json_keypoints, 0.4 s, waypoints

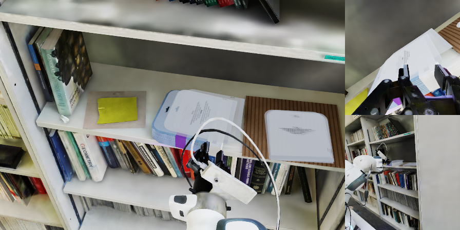R 641 -42 525, 99 -5 -9, -9 -81 -58, 40. Camera -5 -4 1354, 68 7 -73, 9 -100 -1
{"arm": {"points": [521.5, -35.9, 535.6, 643.7, -18.2, 542.7, 638.1, -66.4, 507.9]}}

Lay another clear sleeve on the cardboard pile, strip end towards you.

{"arm": {"points": [515.7, -118.2, 507.6, 633.5, -87.5, 529.7, 635.2, -114.8, 475.9]}}
